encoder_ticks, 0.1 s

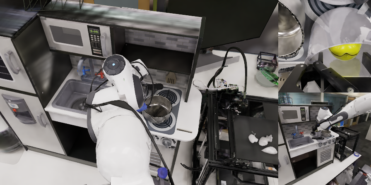R joints 1 18 8 -101 -20 148 28, 755 98 585, 51 -6 -86, 12 99 0, 70. Camera 65 -31 1333, 67 10 -74, 15 -99 0
2062,2256,2141,898,1826,3733,2371,70

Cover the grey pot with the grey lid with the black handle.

2059,2214,2147,878,1839,3712,2362,70
